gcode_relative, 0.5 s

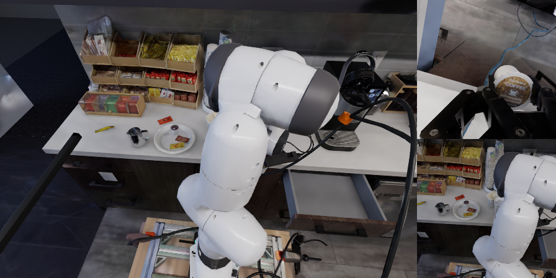R 369 -184 53, -1 -1 -100, -34 94 0, 45. Camera -204 2 852, 67 8 -74, 12 -99 0

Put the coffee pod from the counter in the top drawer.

G91 G1 X-5.3 Y-52.7 Z-8.1 A-0.2 B0.2 C-3.1 S3.9
